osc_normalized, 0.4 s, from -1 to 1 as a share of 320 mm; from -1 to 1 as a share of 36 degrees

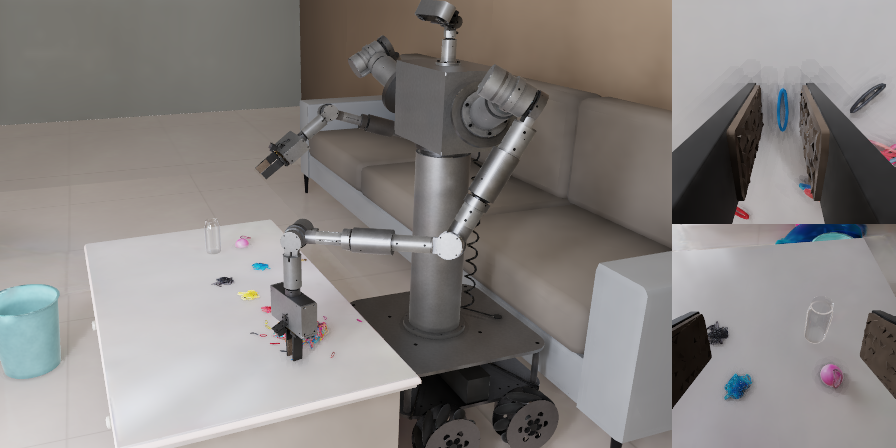R 377 -437 292, 80 1 -60, -2 -100 -4, 78. L 486 260 20, 0 1 -100, 24 -97 -1, 19. Camera 895 1678 897, -32 -88 -34, -94 34 0

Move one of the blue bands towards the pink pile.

[0.000, 0.000, 0.000, 0.000, 0.000, 0.000, -1.00, -0.002, 0.000, -0.014, 0.000, 0.000, 0.000, 0.52]
